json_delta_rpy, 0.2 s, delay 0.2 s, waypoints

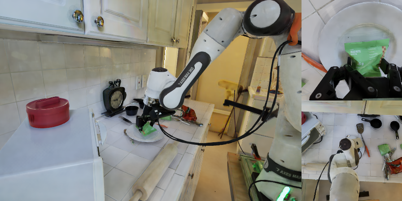R 585 -112 34, 19 -15 -97, 55 84 -2, 64. Camera 324 632 448, 30 -91 -30, -94 -33 6

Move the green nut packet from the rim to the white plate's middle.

{"arm": {"position": {"x": 8.5, "y": -0.7, "z": -9.3}, "rotation": {"roll": -0.1, "pitch": -1.8, "yaw": 0.2}, "grip": 0.28}}
